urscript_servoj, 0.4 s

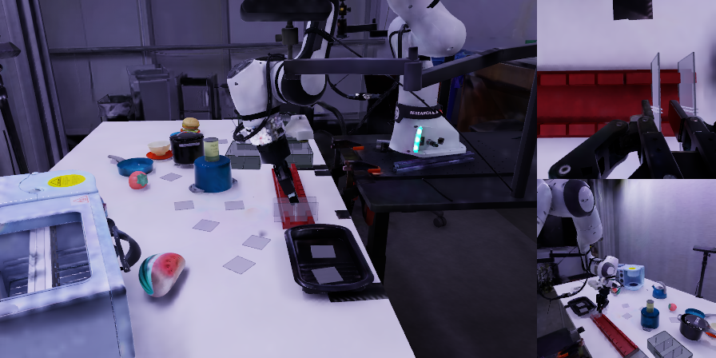R joints 19 32 13 -120 4 135 28, 393 295 62, -36 0 -93, -1 100 0, 22. Camera 500 1313 534, -4 -92 -38, -100 5 0
servoj([0.3379, 0.5642, 0.2246, -2.1007, 0.0783, 2.3488, 0.4830])
rq_move(191)

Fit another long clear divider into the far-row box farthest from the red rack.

servoj([0.3442, 0.5823, 0.2188, -2.0967, 0.0751, 2.3516, 0.4864])
